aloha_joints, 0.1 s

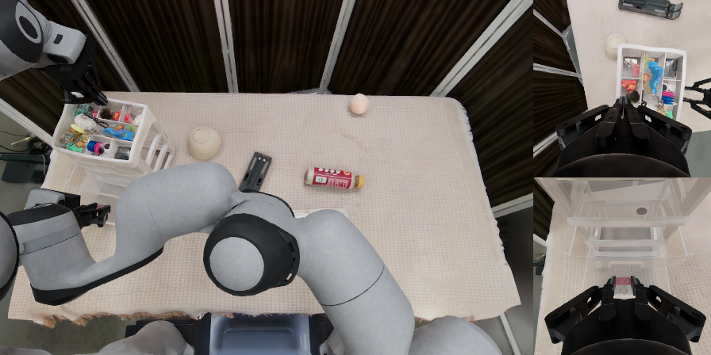R joints 34 72 63 -72 -94 96 71, 355 428 84, 51 -9 -86, -20 -98 -1, 30. L joints 3 13 13 -108 -12 118 77, 588 379 255, 1 -13 -99, -98 19 -3, 1. Camera 141 -28 843, 37 -1 -93, -2 -100 0
[0.054, 0.219, 0.222, -1.892, -0.206, 2.067, 1.346, 0.02, 0.598, 1.265, 1.106, -1.252, -1.633, 1.682, 1.238, 0.35]

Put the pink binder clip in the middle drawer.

[0.057, 0.246, 0.219, -1.925, -0.213, 2.094, 1.369, 0.00, 0.548, 1.176, 1.135, -1.346, -1.568, 1.648, 1.249, 0.00]
